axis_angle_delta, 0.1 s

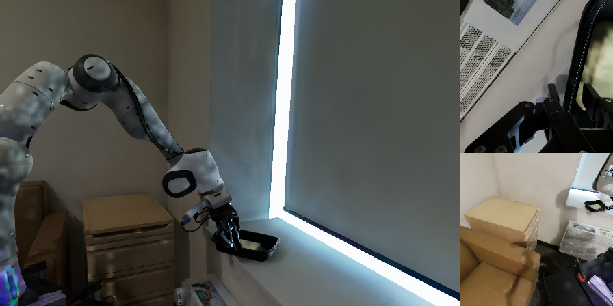R 526 -388 85, 21 -32 -92, 98 3 21, 33. Camera -371 -820 530, 88 45 -13, 46 -89 2

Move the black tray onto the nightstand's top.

position: 0.4 -0.7 -1.0; rotation: -0.93 0.36 -0.09 0.6; gripper: 0.0
